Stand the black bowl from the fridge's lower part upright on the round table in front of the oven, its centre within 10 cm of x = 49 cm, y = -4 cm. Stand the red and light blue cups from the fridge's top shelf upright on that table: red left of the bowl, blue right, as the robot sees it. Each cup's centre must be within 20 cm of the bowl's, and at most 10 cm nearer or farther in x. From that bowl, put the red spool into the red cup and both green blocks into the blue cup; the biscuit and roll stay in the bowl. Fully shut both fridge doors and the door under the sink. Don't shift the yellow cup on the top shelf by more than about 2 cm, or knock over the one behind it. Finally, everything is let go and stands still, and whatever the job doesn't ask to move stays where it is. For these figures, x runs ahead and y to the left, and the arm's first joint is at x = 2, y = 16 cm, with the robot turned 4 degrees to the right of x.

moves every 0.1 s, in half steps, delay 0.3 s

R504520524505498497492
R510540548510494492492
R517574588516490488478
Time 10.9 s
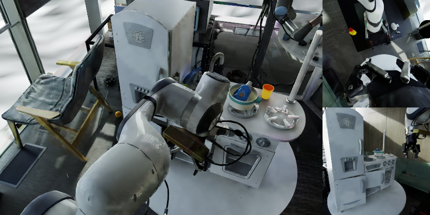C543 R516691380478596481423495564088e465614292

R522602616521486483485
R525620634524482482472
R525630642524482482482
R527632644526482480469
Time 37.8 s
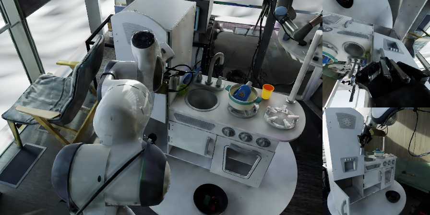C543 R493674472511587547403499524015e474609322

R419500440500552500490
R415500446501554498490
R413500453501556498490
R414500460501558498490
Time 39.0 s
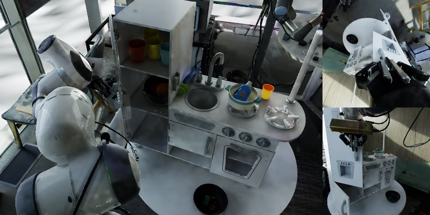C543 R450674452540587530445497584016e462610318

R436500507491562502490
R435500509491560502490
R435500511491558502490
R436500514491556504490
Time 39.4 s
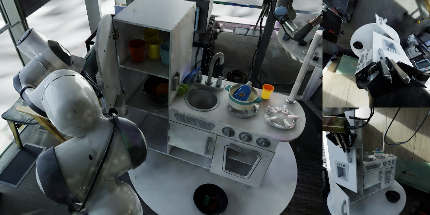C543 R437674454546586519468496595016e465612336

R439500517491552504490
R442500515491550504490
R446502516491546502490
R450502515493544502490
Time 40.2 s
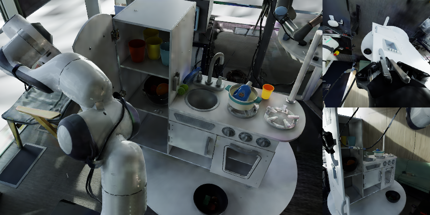C543 R421674460549587501503497600016e460627368

R446498500500510500505
R455496492505506497500
R481492478507502496500
R505486466510498494500
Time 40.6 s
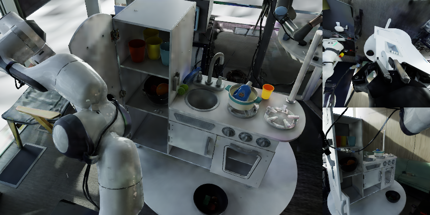C543 R413674458547588497506501600038e454632372

R525480453512494495500
R537476442514492495500
R553472436518490497500
R564472433522490496500
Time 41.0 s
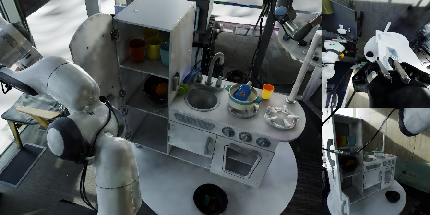C543 R404674454547588500501500600038e451632370

R577476440524490496500
R587476447523490498500
R595478456523492498500
R599474463523494500500
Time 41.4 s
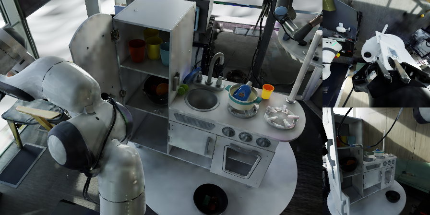C543 R403670444544589509492494599038e458621357

R603470466524496503500
R606464469528496506500
R617456468533494509500
R624450464536492512500
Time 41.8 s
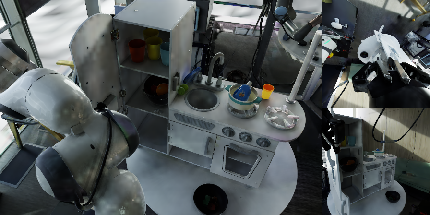C543 R409668436541589520484485598038e462612335

R639440462541488517500
R650434460546486521500
R659430486548484528509
R663432510549484532509
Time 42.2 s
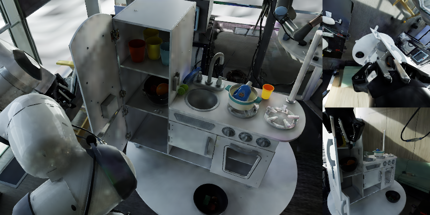C543 R420664433535587534479473594038e462611309

R652442558544486535517
R639452598536488537511
R619462634527490537519
R606466658521492535511
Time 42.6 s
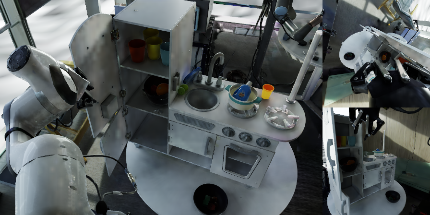C543 R440655433520581556475449582048e467617285

R599466677520494534522
R595464688518494534512
R586468694515494529511
R578474698514496525500
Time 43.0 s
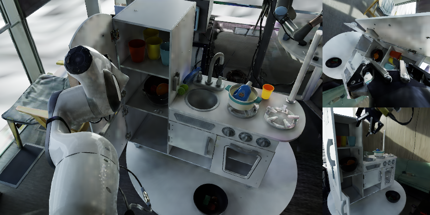C543 R458649448504572569481432571069e473616287

R557488684508498517507
R538500670504500509507
R524500625501500504506
R516494585
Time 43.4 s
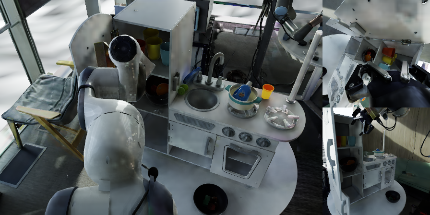C543 R470646470491566575489424565081e478611305

R517488552
R518482532
R521482522
R521486520
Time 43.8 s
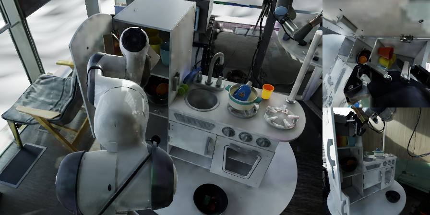C543 R471649485488565575490424564088e478609320

R520492518
R512498516
R504502509
R499504504
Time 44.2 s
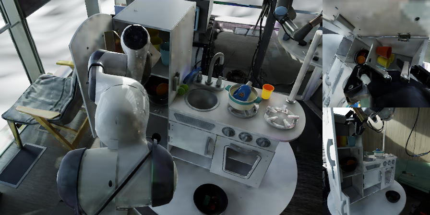C543 R472646487489564576490423563088e478609322

R496502499
R497500495
R500500494
R502500494
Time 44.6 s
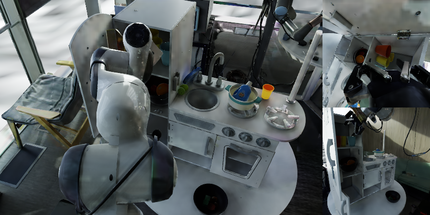C543 R474646489489564576491423563088e478609324

R502500494
R502500494
R502500494
R502500494
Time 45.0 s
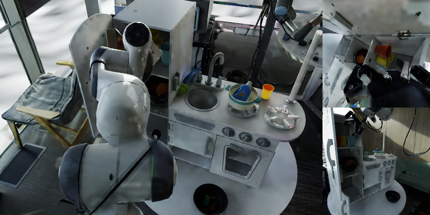C543 R473646489489564576491424564088e478609324

R502500494
R502500494
R500500494
R500500494
R499500496
R501502496
R501504496
R501504498
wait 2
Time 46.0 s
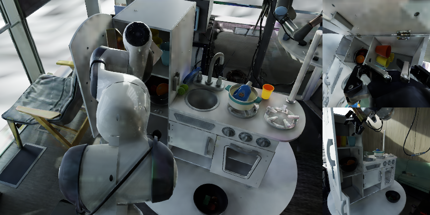C543 R473646489489565576491424564088e478609324

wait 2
R501518519504500499500
R500540537508500500500
R499554562510500501500
R498564584511500499500
R493552602509500498500
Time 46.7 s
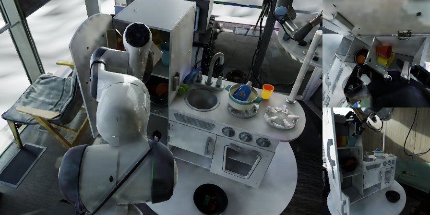C543 R473647489488565575491424564088e478609324

R490536613509500498500
R488524613507500498500
R487520608507500498500
R490528590507500498500
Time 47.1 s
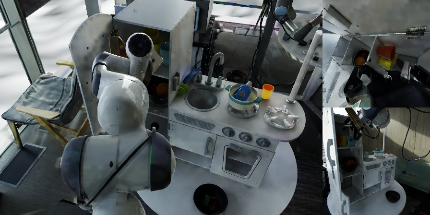C543 R473656495488562577492422562088e477610331

R492538575507500498500
R493530556505500497500
R493516542
R493500533505500497489
